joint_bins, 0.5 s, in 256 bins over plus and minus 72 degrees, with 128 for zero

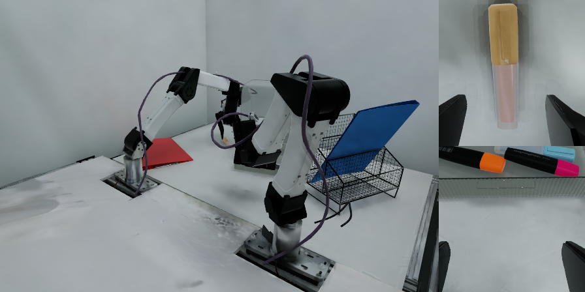R joints 61 75 16 37 45 15, 233 -79 112, 92 29 -28, 30 -95 0, 83. L joints -5 141 125 -62 -21 -59, 508 255 51, 23 32 -92, 79 -61 -2, 58. Camera -548 -538 516, 72 58 -37, 63 -78 0

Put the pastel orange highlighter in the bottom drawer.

128 128 128 128 128 128 237 128 129 124 133 128 128 165
